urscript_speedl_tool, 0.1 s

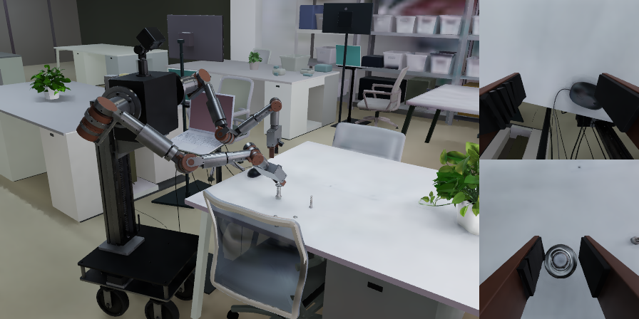R 191 785 1849, 52 73 44, 65 0 -76, 36. L 188 765 2195, 0 100 -1, -35 0 -94, 72. Camera 875, 0 34 94, 100 0 0

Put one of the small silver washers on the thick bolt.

speedl(in_tool([-0.002, -0.011, 0.005, 0.00, 0.00, 0.00]), a=5) # right
rq_move(143) # right
speedl(in_tool([0.000, 0.000, 0.000, 0.00, 0.00, 0.00]), a=5) # left
rq_move(3) # left
